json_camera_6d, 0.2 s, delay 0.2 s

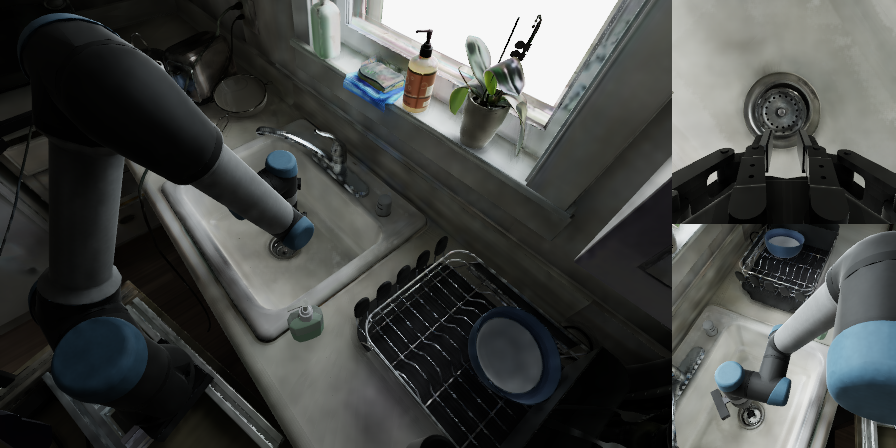R -159 16 1019, -10 57 82, 100 3 9, 24. Camera 744, 0 -60 -80
{"arm": {"position": [-0.159, 0.016, 1.019], "rotation": [-0.024, -0.822, 0.569, 0.995, 0.035, 0.092], "gripper": 0.024}}

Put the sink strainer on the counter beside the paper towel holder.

{"arm": {"position": [-0.166, 0.034, 1.056], "rotation": [-0.129, -0.814, 0.566, 0.985, -0.041, 0.166], "gripper": 0.023}}
